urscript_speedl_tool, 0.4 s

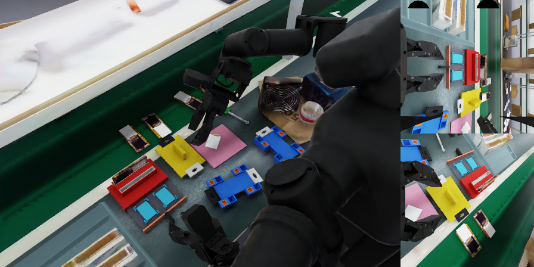R -20 774 637, -44 87 -23, -13 19 97, 73. L -54 794 354, -52 64 57, 74 0 68, 35. Camera 862, 0 77 64, 100 0 0

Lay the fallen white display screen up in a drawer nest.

speedl(in_tool([-0.099, 0.046, -0.014, -0.34, -0.55, 0.49]), a=5) # right
rq_move(88) # right
speedl(in_tool([0.000, 0.000, 0.000, 0.00, 0.00, 0.00]), a=5) # left
rq_move(173) # left
